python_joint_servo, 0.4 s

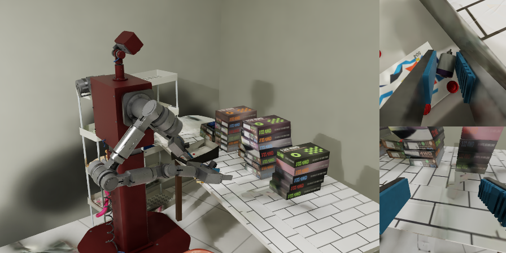R joints 47 -93 80 123 -34 -13 -154, 288 -385 135, 94 1 -35, 1 -100 1, 74. L joints -93 -106 -40 96 -160 72 -11, 393 1 33, 55 -33 -76, -59 -81 -8, 21. Camera -668 -1443 879, 55 76 -34, 81 -59 0
right.servo_j([0.826, -1.623, 1.403, 2.143, -0.591, -0.221, -2.683])
right.gripper.move(0.074)
left.servo_j([-1.630, -1.841, -0.703, 1.673, -2.801, 1.248, -0.183])
left.gripper.move(0.021)

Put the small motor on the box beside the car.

right.servo_j([0.827, -1.632, 1.400, 2.138, -0.598, -0.218, -2.688])
left.servo_j([-1.658, -1.855, -0.699, 1.719, -2.814, 1.323, -0.171])
left.gripper.move(0.017)
